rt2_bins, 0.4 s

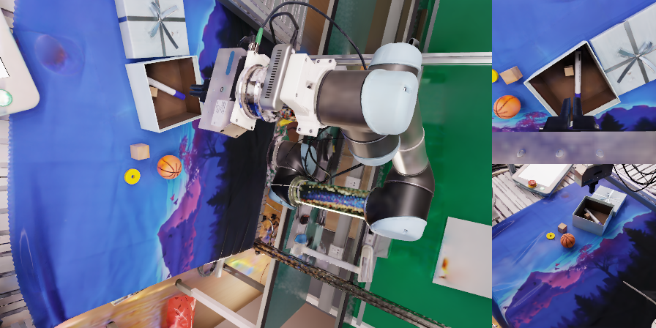R 617 -123 156, 0 0 -100, -14 -99 0, 4. Camera 991 -52 579, -81 11 -58, -59 -17 79

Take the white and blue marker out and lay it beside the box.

0 112 124 91 128 128 128 246
